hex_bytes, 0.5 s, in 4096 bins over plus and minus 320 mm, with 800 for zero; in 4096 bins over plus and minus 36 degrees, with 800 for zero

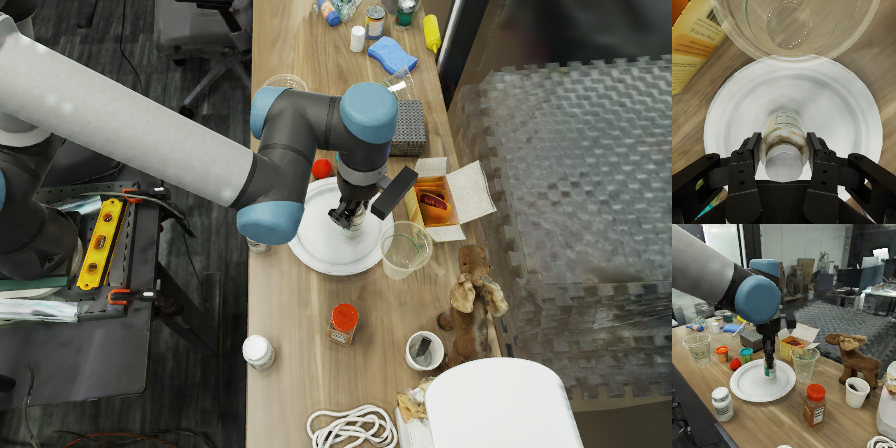R 54 747 397, -1 100 0, -62 -1 -78, 40. Camera 827, 2 89 45, 100 -3 0

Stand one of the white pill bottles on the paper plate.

80180B801800800800FFC
